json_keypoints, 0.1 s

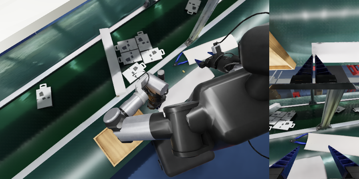R 334 -213 97, 79 14 -60, 16 -99 -2, 103. L 136 168 16, -25 -8 -97, 31 -95 0, 9. Camera 6 374 1004, 28 -11 -95, -35 -94 0
{"right": {"points": [239.1, -230.1, 168.9, 324.1, -152.5, 98.5, 343.8, -274.3, 96.2]}, "left": {"points": [165.5, 177.4, 131.4, 140.0, 154.2, 15.5, 131.3, 181.4, 15.6]}}

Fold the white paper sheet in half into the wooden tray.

{"left": {"points": [165.2, 177.3, 131.3, 138.5, 158.3, 15.5, 132.4, 177.4, 15.5]}}
